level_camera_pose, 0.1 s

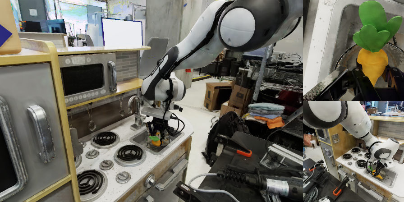R 47 485 706, -9 97 -21, -90 1 43, 35. Camera 542, 1 36 93, 100 -4 0
R512621427491597479410501543035

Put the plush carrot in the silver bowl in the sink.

R511622428490598480410500543000
